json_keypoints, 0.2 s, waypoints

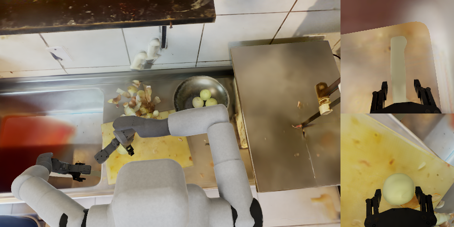R 311 156 316, 4 18 -98, 77 62 14, 70. L 252 420 25, -4 -36 -93, -99 11 0, 55. Camera 12 -29 1476, 36 -2 -93, -6 -100 0
{"right": {"points": [306.1, 134.2, 433.8, 276.0, 127.8, 309.3, 345.3, 184.1, 322.4]}, "left": {"points": [256.0, 463.4, 136.8, 214.4, 424.1, 24.9, 288.6, 416.2, 25.0]}}

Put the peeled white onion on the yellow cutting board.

{"right": {"points": [304.8, 128.4, 462.2, 274.0, 121.3, 337.6, 345.0, 178.9, 351.0]}, "left": {"points": [255.6, 467.6, 145.4, 213.7, 428.6, 33.5, 288.5, 420.6, 33.5]}}
